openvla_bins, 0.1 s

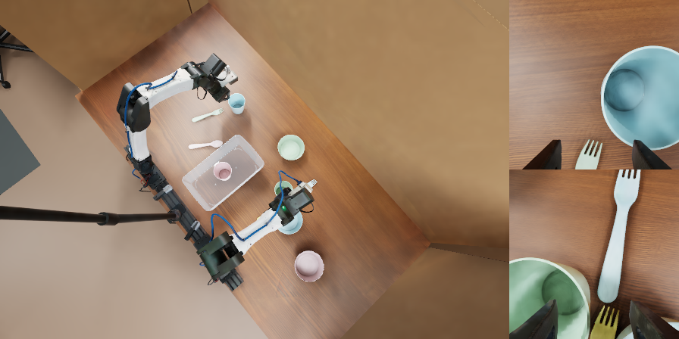R 152 111 1079, 25 -18 95, 70 71 -5, 46. L -132 -330 1152, 34 3 94, 61 75 -24, 43. Camera 1168, 0 -22 -98

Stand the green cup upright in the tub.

129 128 129 128 128 128 123 128 128 128 128 128 128 116
